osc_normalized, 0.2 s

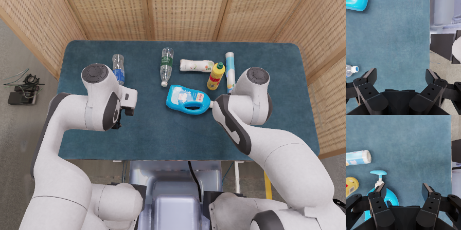R 414 -205 206, -1 0 -100, -100 7 1, 62. L 326 254 295, -2 0 -100, -100 1 2, 85. Camera 57 32 1156, 31 2 -95, 9 -100 1

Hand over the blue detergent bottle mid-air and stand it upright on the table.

[0.122, 0.059, -0.101, 0.001, -0.013, -0.040, -0.46, 0.000, 0.000, 0.000, 0.000, 0.000, 0.000, -1.00]
